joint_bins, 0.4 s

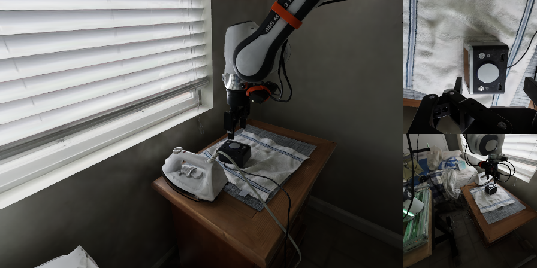R joints -2 41 2 -103 -4 144 -4, 649 -9 125, 0 0 -100, -10 100 0, 87. Camera 317 550 482, 58 -65 -48, -76 -65 -5

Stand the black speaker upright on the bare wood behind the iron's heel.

127 136 127 123 127 141 126 254
